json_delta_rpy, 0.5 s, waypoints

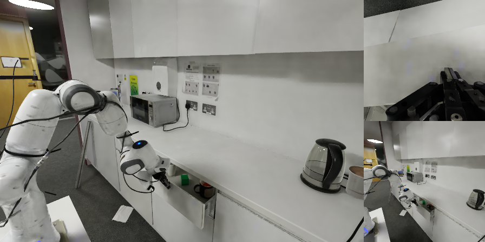R 580 -98 -85, 44 -8 -89, 17 99 0, 0. Camera 48 -762 578, 66 69 -30, 73 -69 1

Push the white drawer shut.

{"arm": {"position": {"x": 91.3, "y": -0.2, "z": -3.8}, "rotation": {"roll": -1.5, "pitch": -7.1, "yaw": 1.5}}}
